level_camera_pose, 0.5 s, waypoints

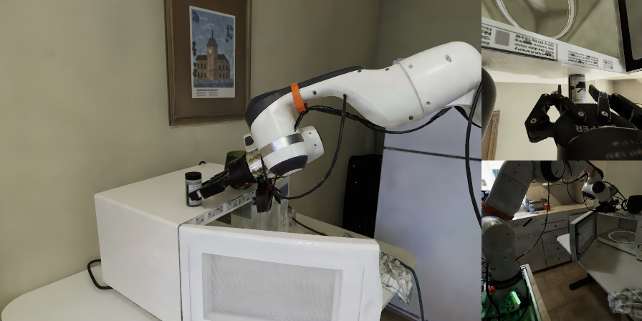R -116 261 768, -87 45 19, -21 0 -98, 71. Camera 602, 0 22 98, 100 -1 0
R471565442413545519479500402071

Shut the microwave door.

R486558431422559520475499403001
